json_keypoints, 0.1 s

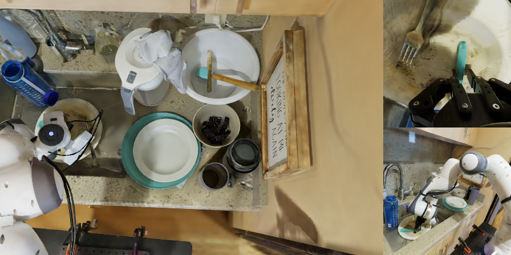R 539 238 22, 17 29 -94, -87 50 0, 27. Camera 269 -287 1276, 27 1 -96, 6 -100 1
{"arm": {"points": [518.3, 203.0, 134.7, 559.2, 226.0, 21.8, 518.5, 249.5, 21.6]}}

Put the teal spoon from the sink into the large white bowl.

{"arm": {"points": [519.9, 201.7, 134.1, 561.1, 225.5, 21.4, 519.8, 248.8, 21.2]}}
